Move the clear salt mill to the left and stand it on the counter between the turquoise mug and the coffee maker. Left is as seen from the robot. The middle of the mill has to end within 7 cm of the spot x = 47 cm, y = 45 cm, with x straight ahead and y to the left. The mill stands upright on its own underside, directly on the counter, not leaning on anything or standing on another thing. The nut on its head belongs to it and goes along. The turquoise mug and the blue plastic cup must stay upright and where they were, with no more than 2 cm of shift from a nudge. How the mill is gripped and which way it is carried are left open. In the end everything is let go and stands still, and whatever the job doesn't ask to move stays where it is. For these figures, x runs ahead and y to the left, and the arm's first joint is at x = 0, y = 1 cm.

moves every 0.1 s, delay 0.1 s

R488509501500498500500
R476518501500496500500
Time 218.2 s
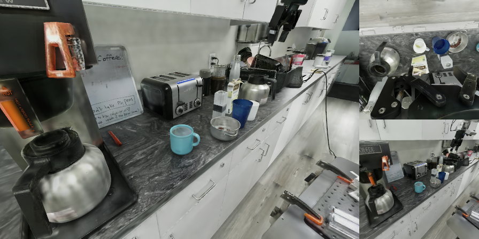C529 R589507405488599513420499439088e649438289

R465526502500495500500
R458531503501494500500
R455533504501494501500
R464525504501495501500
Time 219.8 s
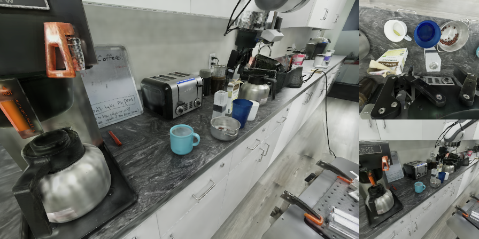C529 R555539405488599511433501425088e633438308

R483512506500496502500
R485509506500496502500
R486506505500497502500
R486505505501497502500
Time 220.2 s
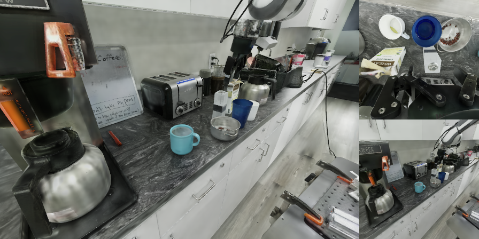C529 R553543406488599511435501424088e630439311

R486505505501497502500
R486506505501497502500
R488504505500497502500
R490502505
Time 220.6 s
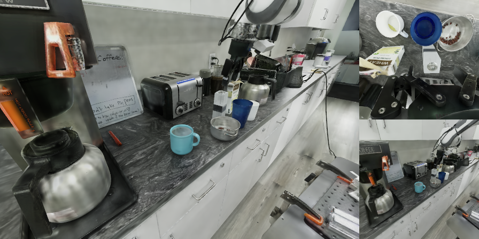C529 R551545406488599511436501423088e629439312

R491499505
R492498504
R492497504
R494498503
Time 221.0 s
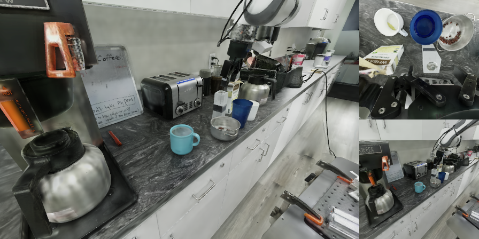C529 R550545407487599510437500422088e628439313

R496499502
R498500501
hold
hold
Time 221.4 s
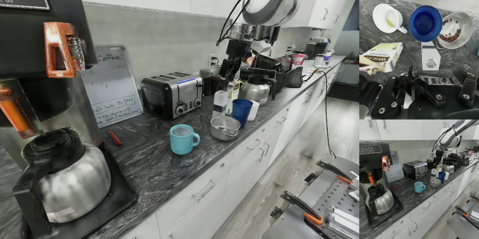C529 R549545407486599510438500422088e628439313

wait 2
R498515501500501500500
R496530502
R496536503
R496545502
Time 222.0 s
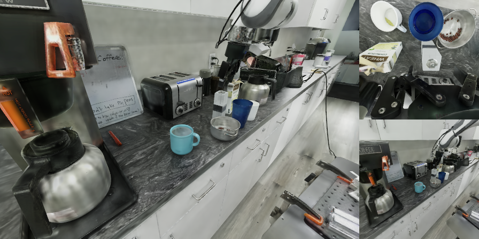C529 R547550408486598511438500422088e626440316

R496547502
R496541501
R498528499500501500460
R500514498500501500460
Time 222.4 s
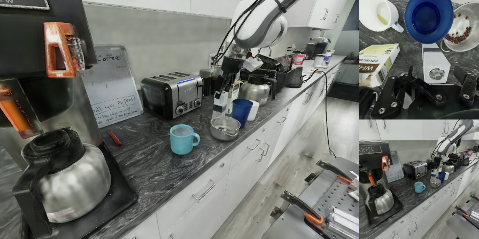C529 R546562410487599510437500422087e621443321

R501504497500501500460
R501499496500501500460
R501498496501501500460
R501498496501501500460
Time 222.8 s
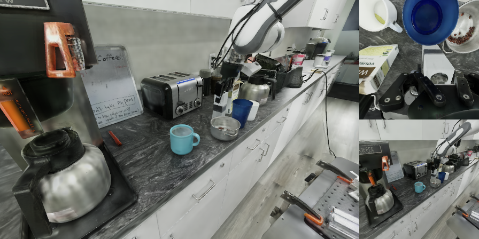C529 R545564410487599510437500422048e620444322

R502498497500501500460
R503498497500501500460
R503498497500501500460
R503498497
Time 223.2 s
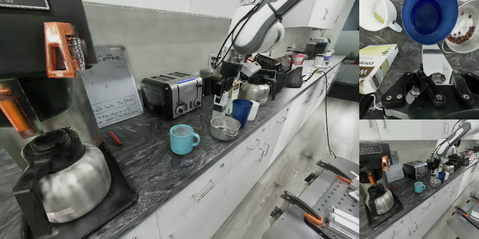C529 R545564410486599511437500422047e620444322

R503498497
R502498497
R502498498
R501487500
